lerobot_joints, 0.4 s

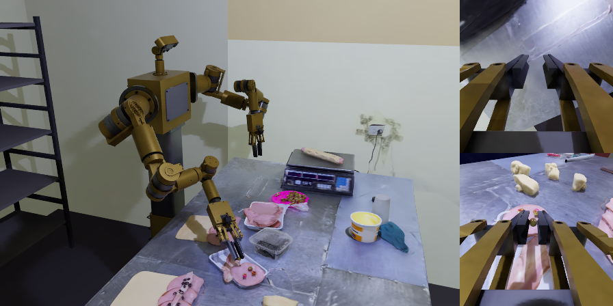R joints -54 49 30 -104 -10 111 99, 540 -566 71, 61 -63 -48, -71 -70 2, 12. L joints 20 64 -30 -117 -74 115 -68, 369 275 147, 13 -7 -99, -47 -88 0, 22. Camera 932 -1743 914, -32 88 -34, 94 34 0
{"right_j1.pos": -54.1, "right_j2.pos": 49.4, "right_j3.pos": 30.4, "right_j4.pos": -104.3, "right_j5.pos": -9.6, "right_j6.pos": 111.3, "right_j7.pos": 99.4, "right_grip.pos": 13, "left_j1.pos": 19.9, "left_j2.pos": 64.2, "left_j3.pos": -30.0, "left_j4.pos": -117.1, "left_j5.pos": -74.0, "left_j6.pos": 114.7, "left_j7.pos": -68.4, "left_grip.pos": 25}

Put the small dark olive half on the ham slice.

{"right_j1.pos": -54.3, "right_j2.pos": 48.7, "right_j3.pos": 30.8, "right_j4.pos": -103.0, "right_j5.pos": -9.1, "right_j6.pos": 109.7, "right_j7.pos": 100.1, "right_grip.pos": 12, "left_j1.pos": 19.9, "left_j2.pos": 64.2, "left_j3.pos": -30.0, "left_j4.pos": -117.1, "left_j5.pos": -74.0, "left_j6.pos": 114.7, "left_j7.pos": -68.4, "left_grip.pos": 26}
